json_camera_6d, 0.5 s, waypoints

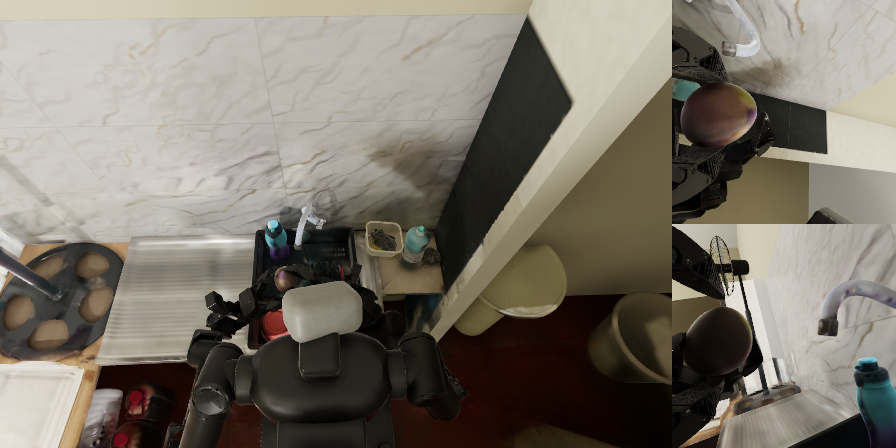R -158 159 1117, -94 -29 17, -9 70 71, 92. L -138 160 1119, 81 -57 -14, 36 68 -64, 68. Camera 1375, 1 -52 -85
{"right": {"position": [-0.158, 0.159, 1.117], "rotation": [0.330, -0.650, 0.684, -0.088, 0.701, 0.708], "gripper": 0.092}, "left": {"position": [-0.138, 0.160, 1.119], "rotation": [-0.458, -0.469, -0.755, 0.365, 0.675, -0.641], "gripper": 0.068}}

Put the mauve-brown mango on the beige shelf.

{"right": {"position": [-0.162, 0.158, 1.120], "rotation": [0.332, -0.647, 0.686, -0.083, 0.704, 0.705], "gripper": 0.075}, "left": {"position": [-0.137, 0.160, 1.119], "rotation": [-0.458, -0.469, -0.755, 0.365, 0.676, -0.640], "gripper": 0.061}}
